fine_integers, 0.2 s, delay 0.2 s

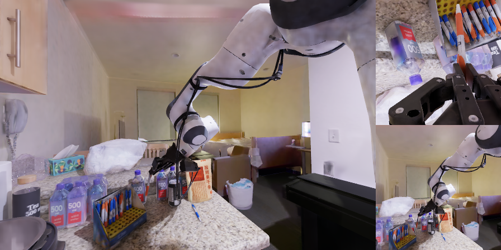R 665 -4 220, 67 42 -61, -29 91 30, 12. Camera 113 326 417, 70 -71 1, -71 -70 -2
66461,-441,21952,-1821,22755,5109,1167

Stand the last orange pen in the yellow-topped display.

68612,4312,20187,-4208,21658,2906,25
